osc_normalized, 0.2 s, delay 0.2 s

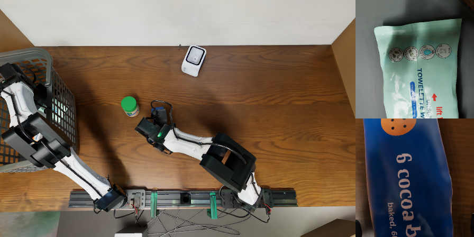R 286 92 21, 48 8 -87, 15 -99 -1, 77. L 382 581 105, 20 26 -94, 80 -60 0, 97. Camera 19 18 871, 35 0 -94, -1 -100 0

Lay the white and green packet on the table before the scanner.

[-0.017, 0.008, 0.068, 0.013, -0.009, 0.001, -0.59, 0.016, 0.019, -0.069, -0.002, 0.003, -0.005, -0.99]
